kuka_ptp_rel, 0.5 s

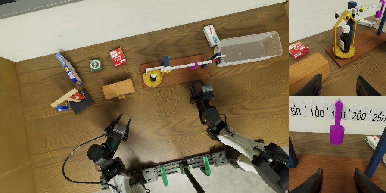R joints 29 96 29 55 31 2, 405 -133 154, 98 -6 -20, -5 -100 6, 37. L joints 22 68 24 20 59 21, 320 230 195, 77 -60 -22, -62 -79 0, 36. Camera 330 135 935, 9 -1 -100, -22 -97 -1

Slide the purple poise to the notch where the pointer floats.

R: PTP_REL {A1 1.44, A2 -0.33, A3 -2.32, A4 1.64, A5 1.47, A6 0.51}
L: GRIP(36.9)
